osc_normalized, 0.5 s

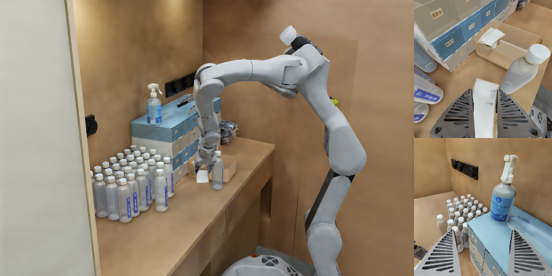R 520 -257 396, 70 50 -50, 60 -80 4, 116. L 401 -85 131, 18 -55 -81, -95 -31 0, 53. Camera 124 1776 991, 13 -93 -34, -99 -14 0

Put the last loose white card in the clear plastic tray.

[0.317, -0.025, 0.165, 0.126, -0.115, -0.142, -0.94, 0.184, -0.259, 0.103, -0.091, -0.025, -0.003, 0.21]
